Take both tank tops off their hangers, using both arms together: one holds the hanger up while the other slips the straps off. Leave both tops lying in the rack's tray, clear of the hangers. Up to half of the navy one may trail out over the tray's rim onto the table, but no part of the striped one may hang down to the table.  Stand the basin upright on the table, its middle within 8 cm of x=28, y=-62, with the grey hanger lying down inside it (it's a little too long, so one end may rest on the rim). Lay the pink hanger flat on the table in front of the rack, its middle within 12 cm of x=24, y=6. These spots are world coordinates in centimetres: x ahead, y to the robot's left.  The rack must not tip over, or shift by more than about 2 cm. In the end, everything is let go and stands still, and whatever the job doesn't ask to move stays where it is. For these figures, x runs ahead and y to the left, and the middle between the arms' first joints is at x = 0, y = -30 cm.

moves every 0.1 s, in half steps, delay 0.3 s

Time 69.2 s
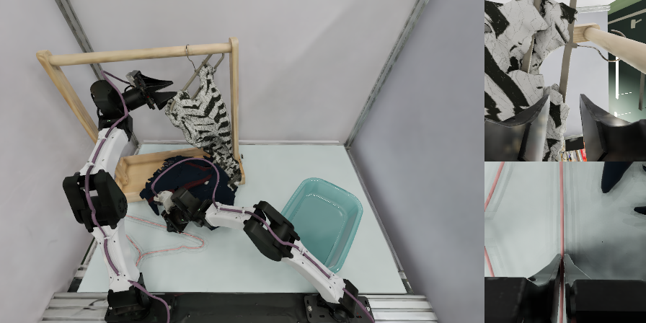C548 R426701349419558506526527593004 L444587416583482553486402488035

R503502501500500500521 L521492513
R507496500500500500518 L532490519505498497500
R512498504 L540494523505498497500
R534478504 L538500527
R554458502503506498500 L532502529502496496500
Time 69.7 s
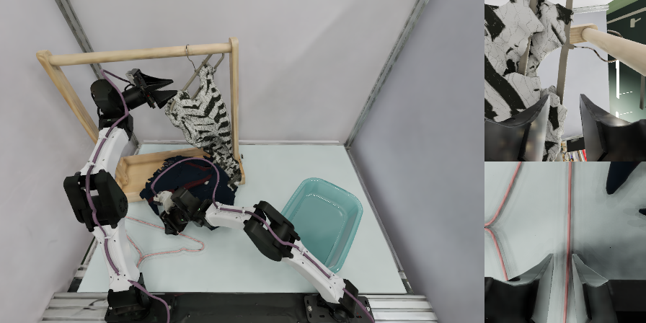C548 R425700348418558504524528593023 L446585417583480552486402485035

R558448504504506499500 L522504526
R556426518512512507538 L522506526501496497500
R550410531518516512538 L527504525
R540424531521516513527 L523504523502496499500
R534416540526522516500 L527506522
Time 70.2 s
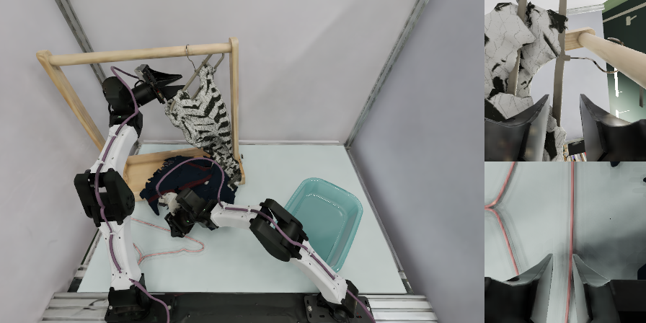C548 R434697345421561504527529592034 L452583420582476552483403482035

R534412547531528517500 L528506527499496498500
R531430542527526515500 L523506523
R531418549531532517500 L516510520
R531408556535538520500 L507516514
R528424551530536519500 L502512511
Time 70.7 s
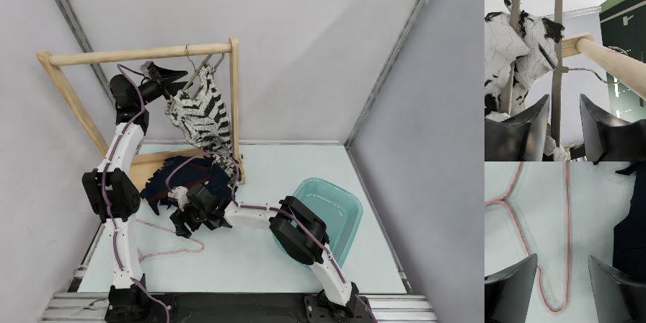C548 R444686345420558515533523591061 L457581423581472552481404478035

R531414552532540519500 L501512509
R531406552535542522500 L503512508
R528426544530536519500 L502510506
R533416545531538520500 L502508503
R533406545534540521500 L502506503
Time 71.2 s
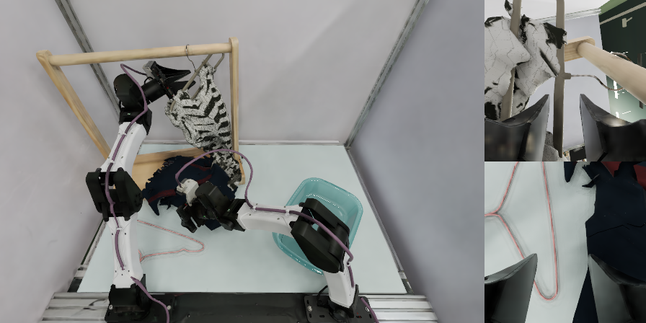C548 R451674351421550535547512588061 L457582424580473553481404479035

R529424536530536519500
R533412538531540520500
R535406541535542522500
R533424538530536519500 L501498497
R535416541532540519500 L501496497
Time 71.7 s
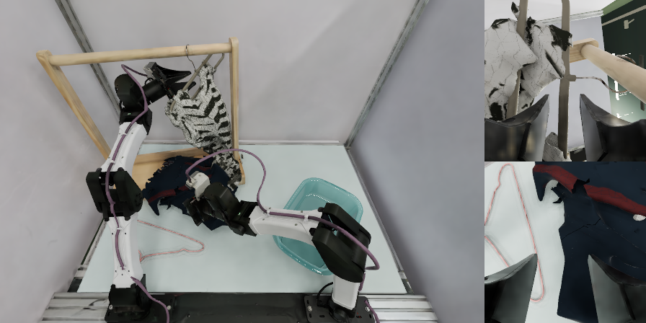C548 R458663355426539555561503580061 L457583425580474554482404481035

R538408545535544520500 L501496497
R541400549538550520500 L501496497
R542394551542552522500
R541390557543554521500
R541390559545554523500
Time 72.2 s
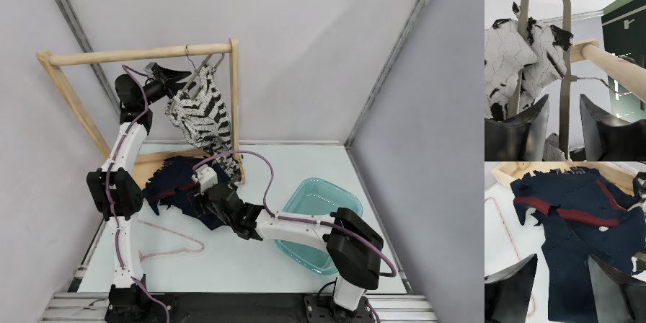C548 R463652360436524573575497566061 L458583425580474554482404480035

R536388560543554524500
R530386562543554524500
R523394562540554523500
R521412556535550520500
R520432544528544517500
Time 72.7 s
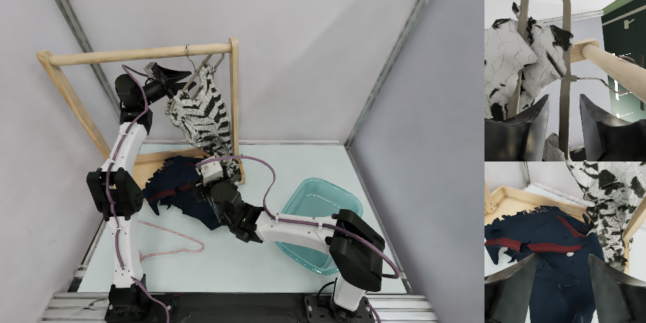C548 R468637368454503588588492547061 L458583425580474554482404480035

R520444537525536515500
R518454534521530513500
R514462531517526510500
R511472527514522510500
R510478525510520508500
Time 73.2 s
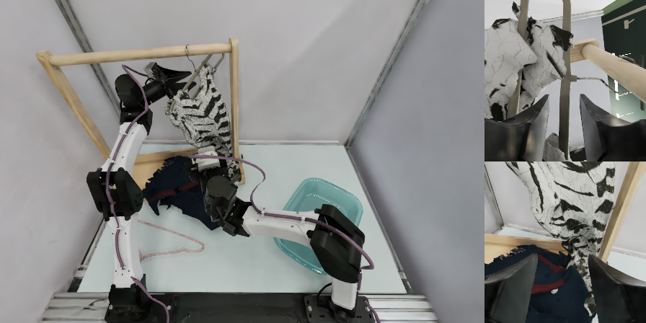C548 R470623377475482595597494524061 L458583425580474554482404480035

R511484524507518507500
R511486524507518507500
R512488525507518507500
R512494525506518505500
R512500521505514504500
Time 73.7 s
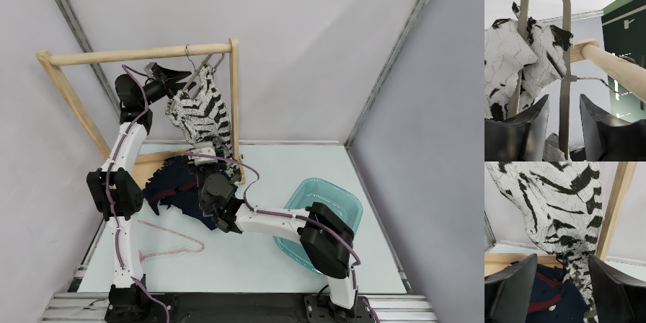C548 R470618379483475595598496517061 L458583425580474554482404480035

R511504517502512503500
R510506515502510503500
R509506513501510504500
R509508513499510503500
R508508512499508503500
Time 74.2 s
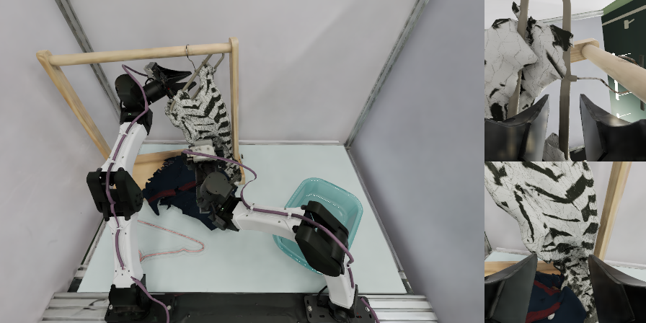C548 R470616380486473595599497514061 L458583425580474554482404480035

R506506508
R502500503
R500498500
hold
hold
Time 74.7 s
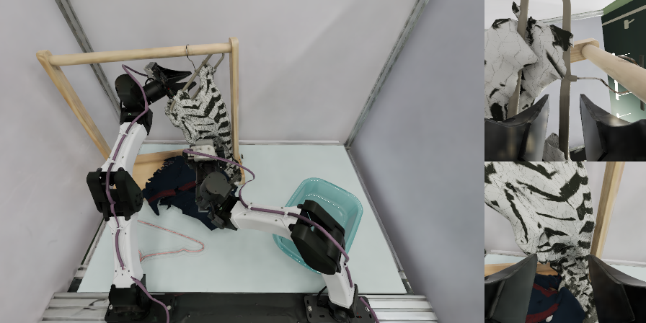C548 R471618382491472596600498509061 L458583425580474554482404480035

hold
hold
L499500498502500499464
L499500498502500499464
L500500500502500499478
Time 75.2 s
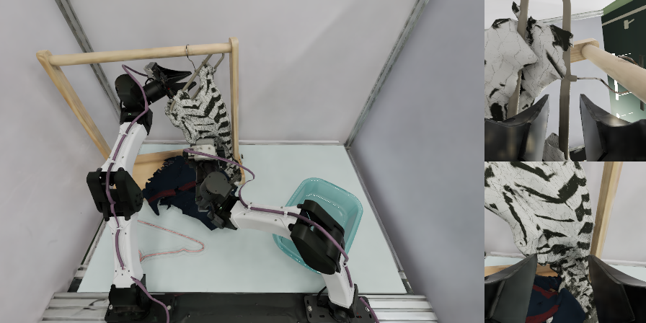C548 R471617382491472596600499509061 L458583425580474554482404481035

L500502500500500500490
L500502500500500500490
L500502500500500500490
hold
hold
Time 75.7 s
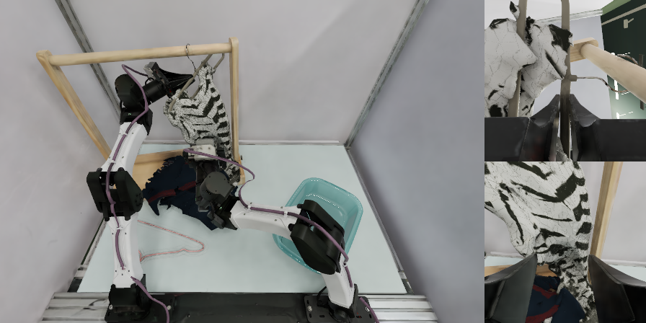C548 R471617382491472596600499509061 L458583425580474553482404480011

hold
hold
hold
hold
hold
R495494486 L508498502498490501490
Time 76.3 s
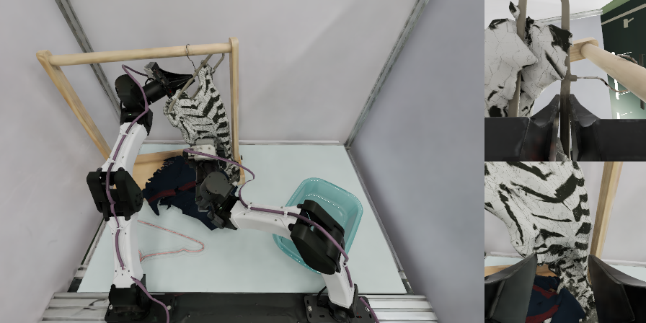C548 R471617382491472596600499509061 L458583425580474553482404480011

R493488476 L515496504498482501490
R495486475 L517494503498480504490
R497486478 L518494505498474504490
R503486483 L515494504497468507490
R509486492 L511494505497462507490
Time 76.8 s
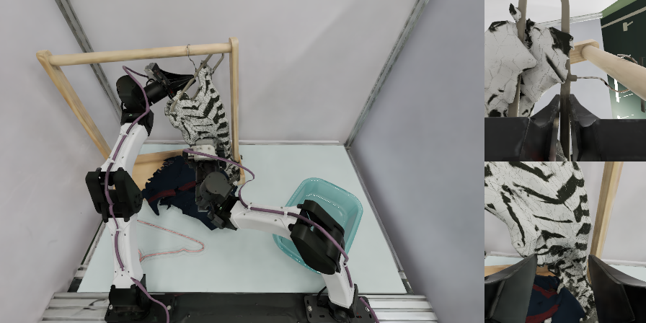C548 R470617381490472596600498510061 L460583425578474557482404480011

R511486495 L511494505498458508490
R511486495 L506496505498458508490
R511484495 L503498505498456508490
R510484493 L501498504498458508490
R508484494 L499500506500458510490
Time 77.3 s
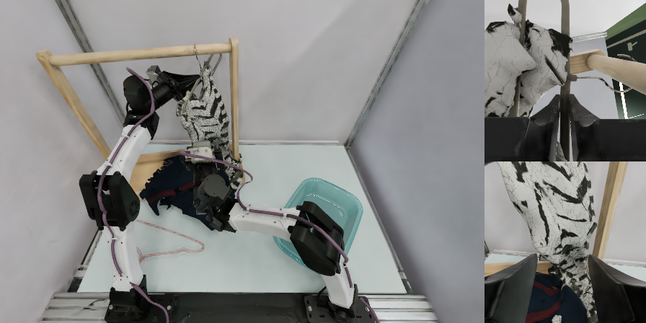C548 R469617380489472595599498510061 L463583425568476569487403480011

R507482493 L499500506500458510490
R505482494 L498502504498458511490
R504486495 L493502505498468508490
R502492499 L491502504498478508490
L488502503500486507490
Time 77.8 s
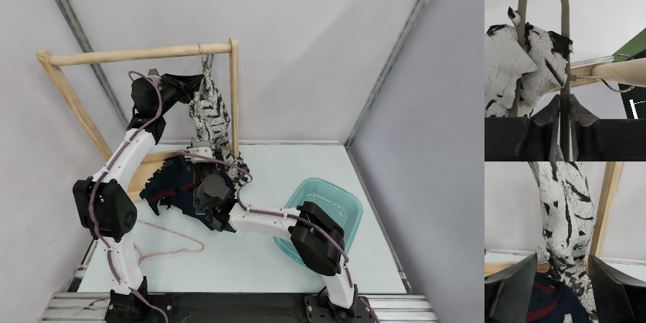C548 R470616380491473596600497509061 L466583425550479584496402479011

L488502503499492506490
L491502501499494506490
L493502500499496506490
L493502500498496504490
L494502499
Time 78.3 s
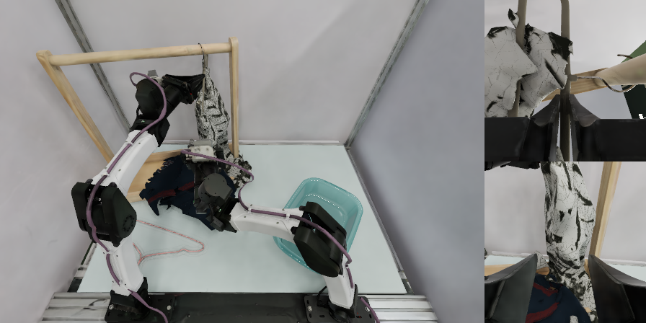C548 R471615379491472596600498509061 L466583426543480588499402478011

L497502499
hold
hold
hold
hold
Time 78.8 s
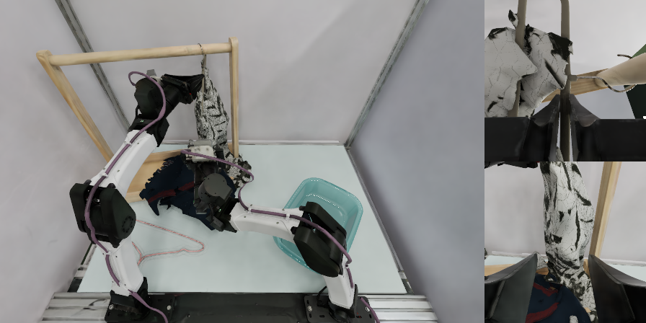C548 R471615379491472596600498509061 L465583426542481589501402479011

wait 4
R497504521496500498500
R497506541492500498500
R493510558486500497500
R492522571483502497500
R490538556486500493500
R483546550484498491500
R482546544486496490500
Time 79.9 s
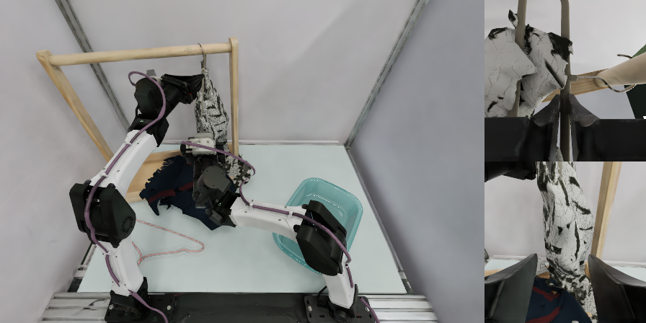C548 R471610384493474596600502507061 L465583426542481589501402479011

R483534546487498492500
R492528537489498495500
R494528533491498494500
R491528530492498496500
R491524530495498496500
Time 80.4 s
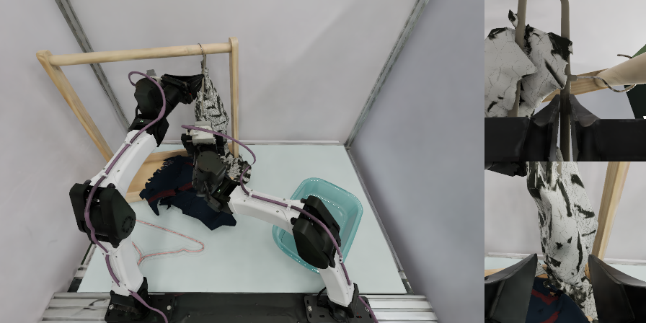C548 R470613392493480598600500507061 L465583426542481589501402479011

R491522530
R494524531495500496500
R494522531
R494520526
R496522519
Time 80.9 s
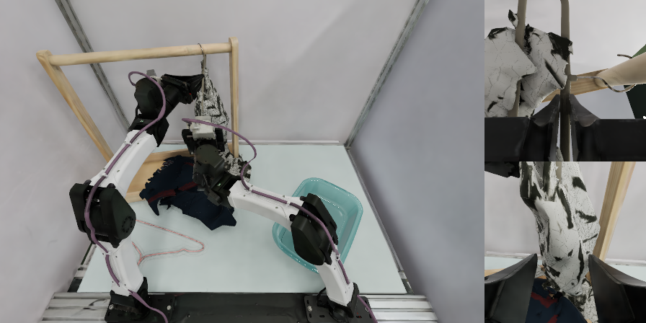C548 R470613395493482598600499507061 L465583426542481589501402479011

R496524515
R496524512
R496522512
R496522512
R498520511
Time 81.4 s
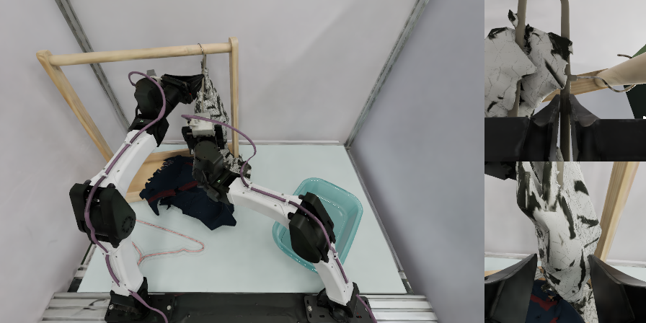C548 R469613397493482598600498507061 L465583426542481589501402479011

R498514508
R499504503
hold
R501494497
R501494497
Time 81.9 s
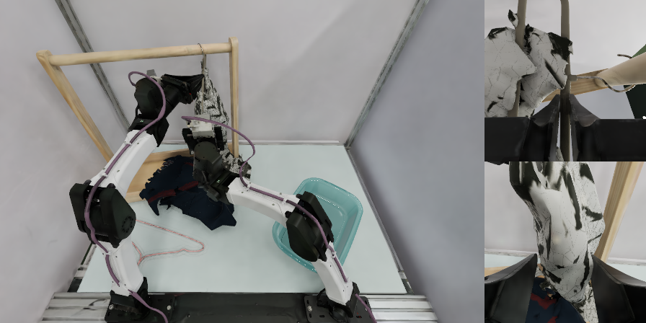C548 R469616399492484598600497507061 L465583426542481589501402479011

R501494497
R501494497
R501494497
R501494497
R501496497
R501496497
R501496497
R501496497
R502496499
R502496499
R502496499
hold
R502496499
hold
R502496499500500500460
R502496499500500500460
R502496499500500500460
R500496500501498502476
R502498499500500500477
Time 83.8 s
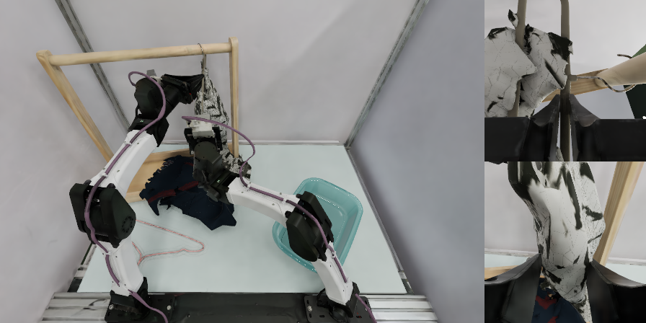C548 R469616399493484598600497507024 L465583426542481589501402479011

R502498499500500500477
R502498499500500500477
hold
hold
hold
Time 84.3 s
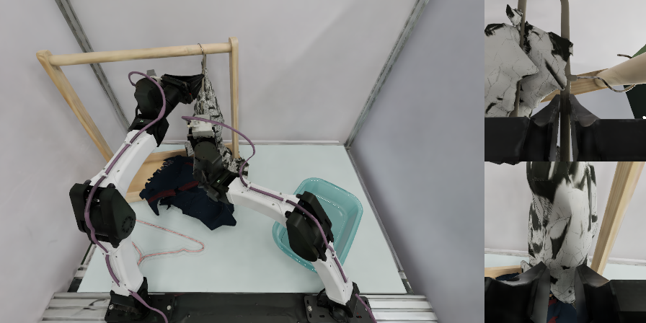C548 R469616399492484598600497508023 L465583426542481589501402479011

hold
R501492487511500502490 L500498500
R503486476521500503490 L498496501
R506486462529500504490 L498494501
R509484453535502505490 L500492500
R507484447535502505490 L500490500
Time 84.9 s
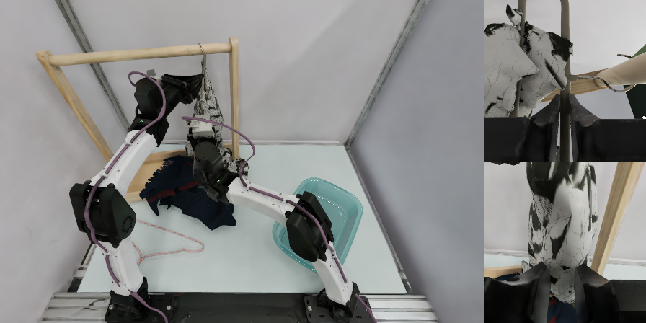C548 R469617399492481598600497508023 L465583426542481589501402479011

R509482446533502506490 L500486500
R507476454528500505490 L500480500
R504476463522500504490 L500474500
R503472476516500501490 L500466500
R500474483511500498490 L500460500507500500490
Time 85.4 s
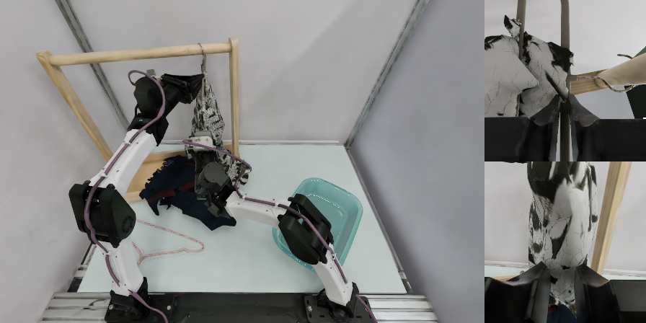C548 R470617391493466594600498507023 L465583426542484589501402481011

R497482485507498495490 L499460496509500499490
R494486485504498495490 L500460490512500499490
R494486480504496495490 L500460486512500499490
R494484477504496495490 L499458481513500498490
R495484475 L499454474513500498490
